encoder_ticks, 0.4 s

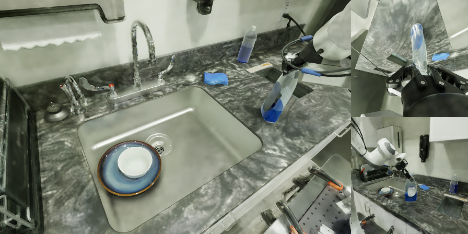R joints -15 -28 7 -161 -48 154 79, 435 -102 184, 38 -43 -82, 74 67 0, 34. Camera 253 533 479, 54 -47 -70, -60 -80 7
1877,1734,2123,212,1499,3806,2949,34

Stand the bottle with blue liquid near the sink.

1878,1729,2126,205,1502,3805,2950,0
